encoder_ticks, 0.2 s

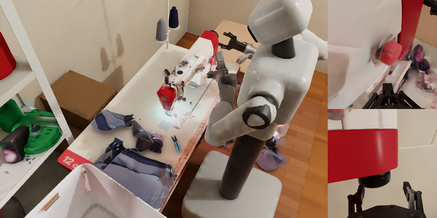R joints -43 41 18 -81 -56 -24 -57, 334 -486 180, 95 17 26, -26 0 97, 71. L joints -24 -10 80 -77 -39 25 36, 320 -316 66, 58 -66 -48, -75 -66 1, 0. Camera 0 828 1080, 32 -57 -75, -88 -48 -1
1559,2518,2248,1127,1406,1771,1404,71,1773,1930,2961,1175,1600,2328,2454,0

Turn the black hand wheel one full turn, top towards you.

1512,2517,2281,1091,1417,1771,1406,72,1775,1932,2961,1181,1595,2338,2456,0
